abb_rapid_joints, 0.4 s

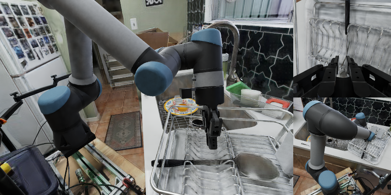R joints -252 -72 113 -139 -113 161, 210 -518 359, -33 -24 -91, 75 53 -41, 15. Camera -121 -622 692, 62 63 -47, 66 -74 -13
MoveAbsJ [-251.8,-71.7,113.0,-139.1,-112.7,161.3], vmax, fine, tool0;
g_MoveTo 15.5;

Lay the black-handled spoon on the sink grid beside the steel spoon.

MoveAbsJ [-250.8,-68.1,114.8,-144.6,-115.6,162.0], vmax, fine, tool0;
